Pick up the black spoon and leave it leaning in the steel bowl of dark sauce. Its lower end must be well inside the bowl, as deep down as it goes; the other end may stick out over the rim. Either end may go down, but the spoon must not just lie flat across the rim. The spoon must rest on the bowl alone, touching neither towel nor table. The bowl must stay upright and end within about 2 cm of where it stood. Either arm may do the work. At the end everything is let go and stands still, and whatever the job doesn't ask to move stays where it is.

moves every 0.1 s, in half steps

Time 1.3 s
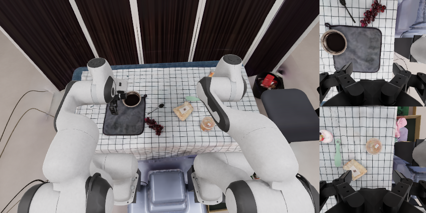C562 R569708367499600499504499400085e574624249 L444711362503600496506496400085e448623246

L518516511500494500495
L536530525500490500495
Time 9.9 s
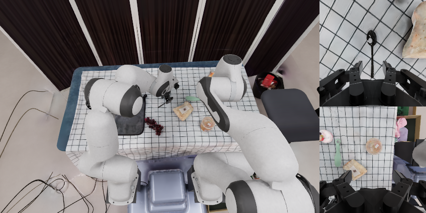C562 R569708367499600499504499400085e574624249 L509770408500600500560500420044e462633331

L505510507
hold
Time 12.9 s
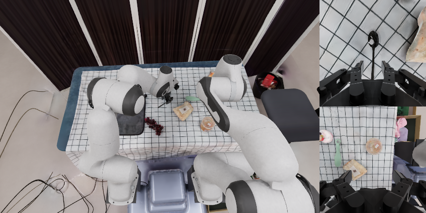C562 R569708367499600499504499400085e574624249 L509773409500600500562500422039e463635333

L515536517
L515538517
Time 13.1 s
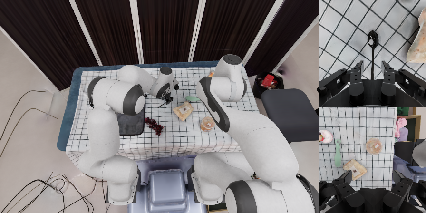C562 R569708367499600499504499400085e574624249 L509774409500600500562500422039e463636333

L515538517
L515540519
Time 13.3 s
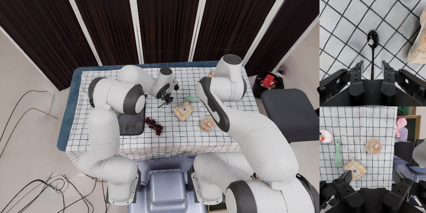C562 R569708367499600499504499400085e574624249 L509776409500600500562500422039e463636334

L515542519
L515542519
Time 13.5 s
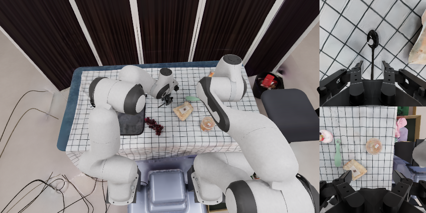C562 R569708367499600499504499400085e574624249 L509777409500600500562500422039e463637335

L515542519
L515542519
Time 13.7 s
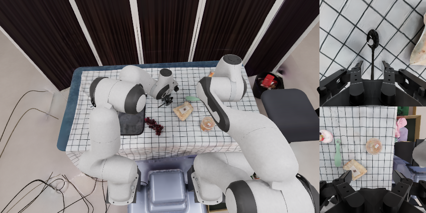C562 R569708367499600499504499400085e574624249 L509779409500600500562500422039e464638336

L515542519
L515542519
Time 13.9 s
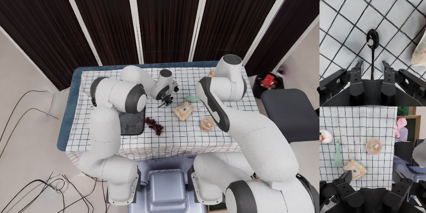C562 R569708367499600499504499400085e574624249 L509780409500600500562500422039e464638336

L515544519
L500500500
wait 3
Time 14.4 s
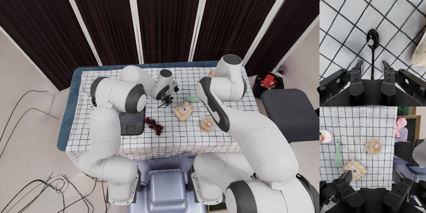C562 R569708367499600499504499400085e574624249 L509780409500600500562500422039e464638336

L500500500500500500461
L500500500500500500461
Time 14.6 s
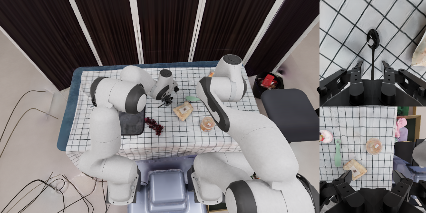C562 R569708367499600499504499400085e574624249 L509780409500600500562500422038e464638336

L500500500500500500462
L503502496498500500478
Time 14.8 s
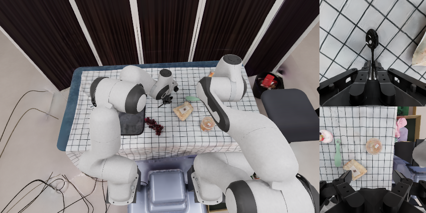C562 R569708367499600499504499400085e574624249 L509779409499600500563501422008e464638336

L503502496498500500492
L502502498498500500493
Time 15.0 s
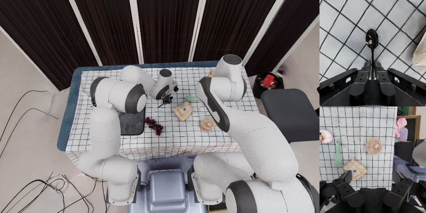C562 R569708367499600499504499400085e574624249 L509779409499600500563501422008e464638336

L502502498498500500493
L502502498
L502502498
L502502498
L502502498
L502502498
L502502498
L502502498
L502502498
L502502498
L505488497
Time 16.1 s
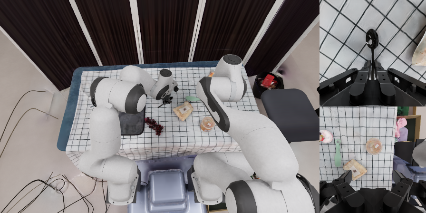C562 R569708367499600499504499400085e574624249 L509779409499600500563500422008e464638336

L507472497
L505442497
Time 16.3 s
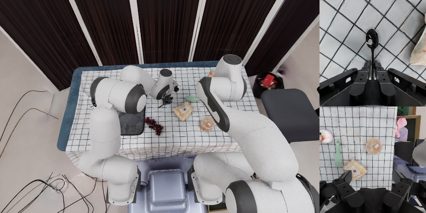C562 R569708367499600499504499400085e574624249 L509779408499600498563499422008e464638335

L500412502
L475396506501502504493
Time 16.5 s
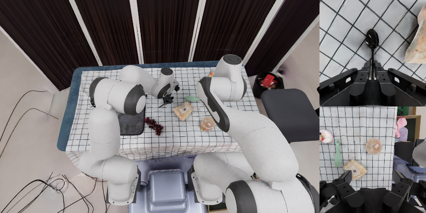C562 R569708367499600499504499400085e574624249 L510774407499600497563499422008e464636333

L448390505499502508493
L424404503496502509493
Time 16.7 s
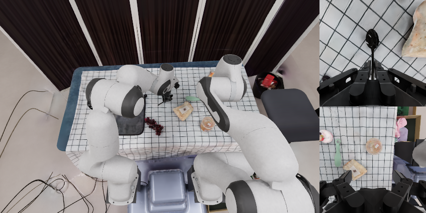C562 R569708367499600499504499400085e574624249 L507767407496600496563499422008e462632329

L410420502494502511493
L427450501497500508493
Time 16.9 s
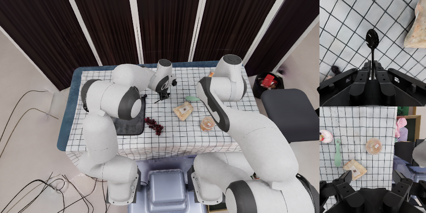C562 R569708367499600499504499400085e574624249 L503762407494600494562499422008e461630327

L423462498497500508493
L417470497494500509493
